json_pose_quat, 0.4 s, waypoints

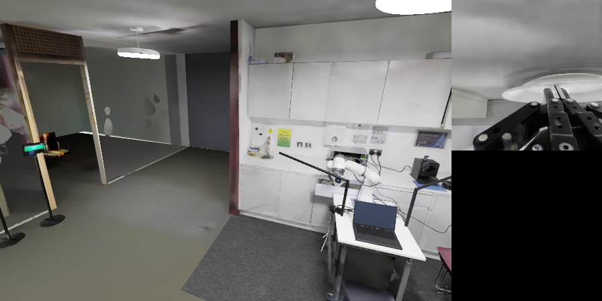R 414 233 -169, 80 -10 -59, 13 99 1, 0. Camera -2589 581 1160, 88 36 -30, 37 -93 0
{"arm": {"position": [0.414, 0.233, -0.169], "rotation": [0.454, 0.060, 0.889, -0.024], "gripper": 0.000}}

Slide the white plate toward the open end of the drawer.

{"arm": {"position": [0.391, 0.223, -0.172], "rotation": [0.404, 0.029, 0.914, -0.008]}}
